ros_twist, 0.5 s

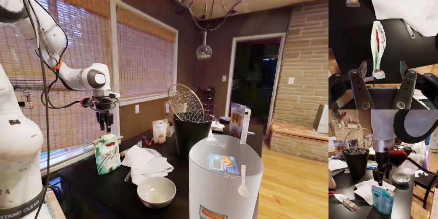R 371 207 240, -2 -9 -100, 5 -100 8, 63. Camera -6 -596 531, 71 68 -20, 70 -72 2

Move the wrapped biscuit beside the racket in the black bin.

twist: {linear: {x: 0.004, y: 0.022, z: -0.017}, angular: {x: 0.00, y: -0.01, z: 0.02}}
gripper: {position: 0.063}
